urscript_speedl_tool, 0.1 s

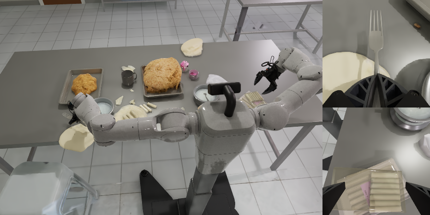R 642 953 1017, -43 90 -11, -25 0 97, 89. L -522 1049 831, -44 86 25, 50 0 86, 9. Camera 1125, 0 75 67, 100 0 0

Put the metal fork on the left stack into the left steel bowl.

speedl(in_tool([0.000, 0.000, 0.000, 0.00, 0.00, 0.00]), a=5) # right
rq_move(0) # right
speedl(in_tool([0.036, -0.004, -0.057, 0.00, 0.00, 0.00]), a=5) # left
rq_move(255) # left
